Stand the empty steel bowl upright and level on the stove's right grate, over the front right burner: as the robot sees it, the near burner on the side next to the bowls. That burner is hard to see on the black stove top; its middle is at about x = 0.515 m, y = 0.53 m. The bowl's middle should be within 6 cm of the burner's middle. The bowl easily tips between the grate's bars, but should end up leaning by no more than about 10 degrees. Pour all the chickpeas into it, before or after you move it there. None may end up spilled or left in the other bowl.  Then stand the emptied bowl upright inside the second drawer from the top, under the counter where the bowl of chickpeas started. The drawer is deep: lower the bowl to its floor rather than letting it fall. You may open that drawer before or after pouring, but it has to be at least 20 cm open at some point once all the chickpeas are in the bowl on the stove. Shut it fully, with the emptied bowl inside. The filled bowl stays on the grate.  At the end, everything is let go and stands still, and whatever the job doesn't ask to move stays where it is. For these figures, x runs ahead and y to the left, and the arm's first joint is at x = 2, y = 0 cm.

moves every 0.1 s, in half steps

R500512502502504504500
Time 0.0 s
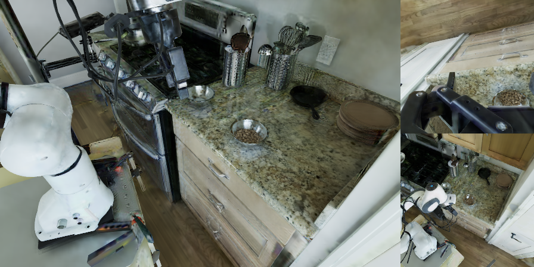C543 R486571357519597482465523591088e360518328

R502526502503508508500
R504564506508518519494
R509598507514528531494
R513636509519538543489
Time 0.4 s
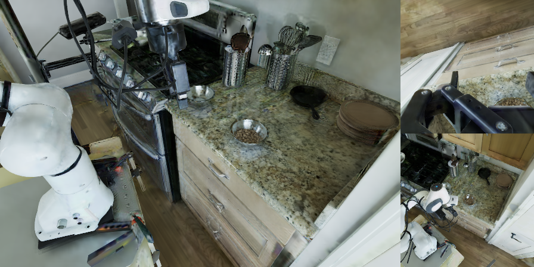C543 R485579357509598485471517594081e366514330

R521658512522546550494
R525672514522552554488
R527678514522554556493
R529678512524554554488
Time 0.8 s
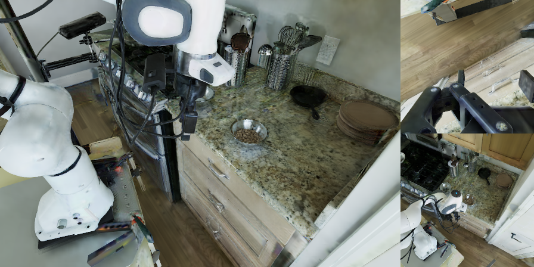C543 R487604359481598498491500600068e386503336

R531674510526552550494
R534670503527552544491
R536668499529550540495
R538670493533546532492
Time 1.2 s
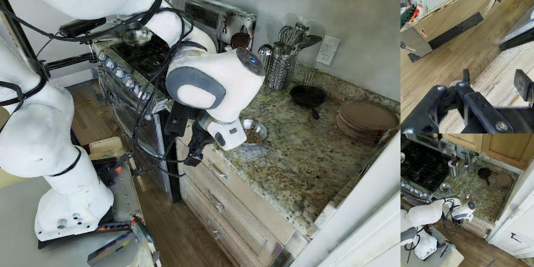C543 R489629361462590520519486597057e416499341

R539672489534544527500
R539674483536544519493
R540676479537544515500
R540678475537544511492
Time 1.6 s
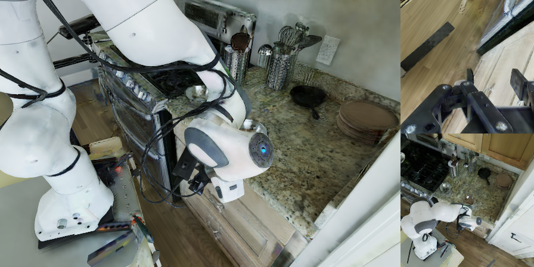C543 R492650360460581543540473588049e441505345

R542680473539542509500
R542678477538538503493
R543676487540536499500
R544668501542530495494
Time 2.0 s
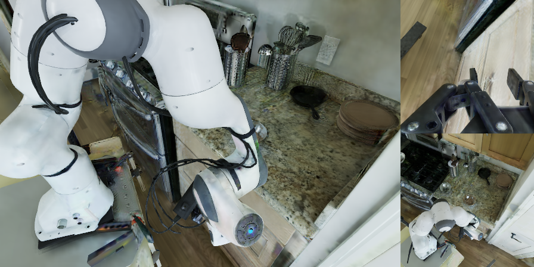C543 R496678356471569566560459569041e469525340

R547658510543526489500
R552650520543520481495
R556644526542518475500
R557636534542512467500
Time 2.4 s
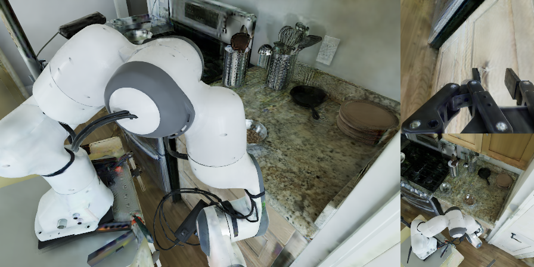C543 R501700358484557581561442553036e483548329

R559630538541510461500
R559626542541508457500
R559622542539508455500
R553608538535506457494
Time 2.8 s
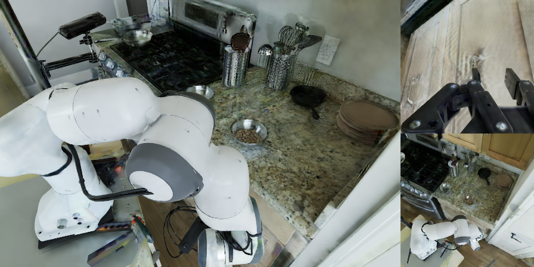C543 R508718364496543590549422539035e487572319

R549596532531506461494
R540570523524506470495
R533550515518506479500
R527526508511504487500
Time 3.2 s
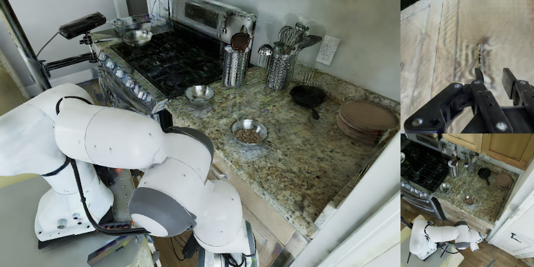C543 R511728367502534594539413531029e486588314

R520508504507504491500
R516498501506502494500
R510492501504502496500
R506492502
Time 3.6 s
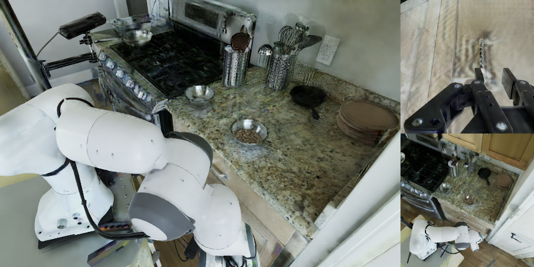C543 R513730368503533594537412529029e485592314

R502494502
R500494502
R500496500
hold
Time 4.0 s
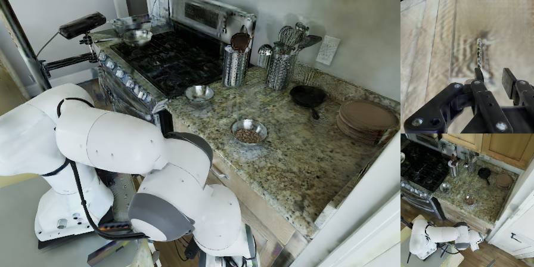C543 R514729368504531595536411528029e485592314

hold
hold
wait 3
R499504510
R499510518
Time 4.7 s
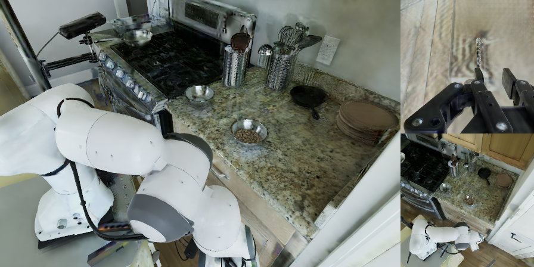C543 R514729368505531595536411527029e485592314

R499522542
R501536562
R502546574
R502554578
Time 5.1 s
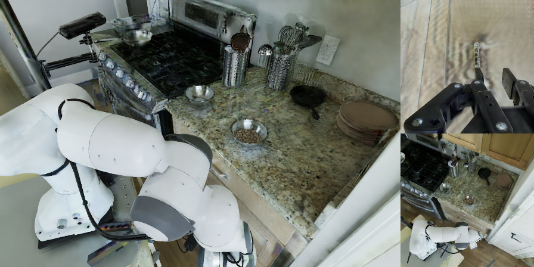C543 R514731377506529596537410525029e485595316

R503550570494498500500
R506544558494498500500
R507536538494498500500
R508530523494498498500
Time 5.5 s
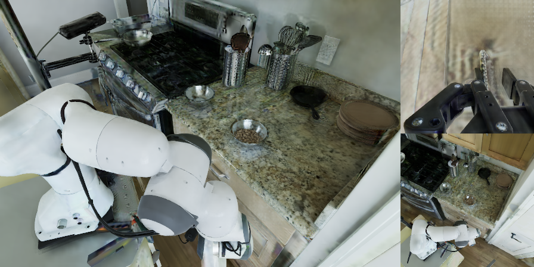C543 R514735386505528596537410525029e486599320

R507524510494498498500
R506520504494498500500
R506518502494498500471e506506524
R504518502494498500471e506504524
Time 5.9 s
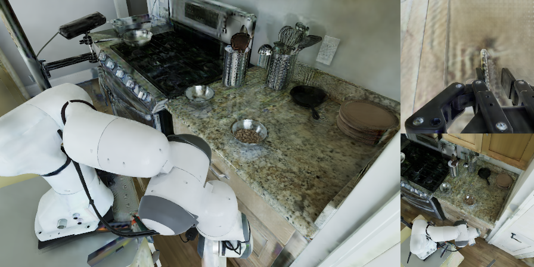C543 R514736387506529596537410525022e486600320

R502518502494496500473
R500514502496496500482
R504506504498498500491
R504506506498498500492
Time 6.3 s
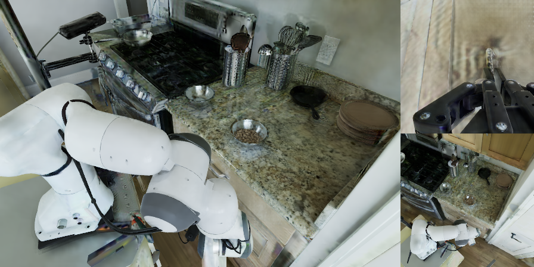C543 R514737387505530595537411526008e486600322

R500506502498498500492
R496506498
R481506487
R468506476
R449506464
R430506449
R413504437
R402504427
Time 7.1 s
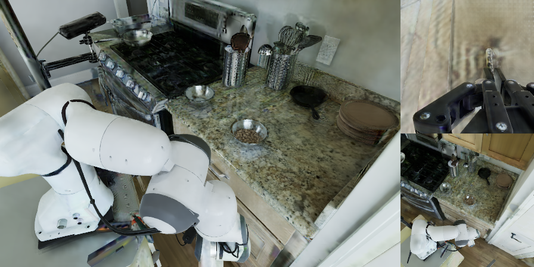C543 R510737384506529596536410525008e486600320

R398504426
R400504427494498502492
R411504435494498502492
R423504444494496504492
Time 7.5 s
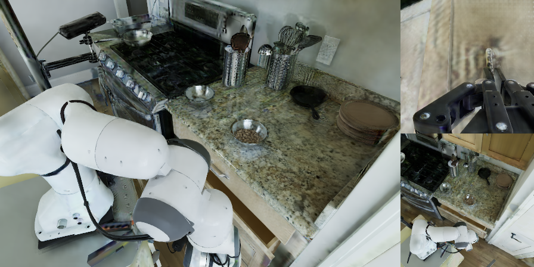C543 R501737377507528596535410524008e484599317

R438504457494496504492e497488484
R451504466494496504492
R464504475494496504518
R470504478494496502518
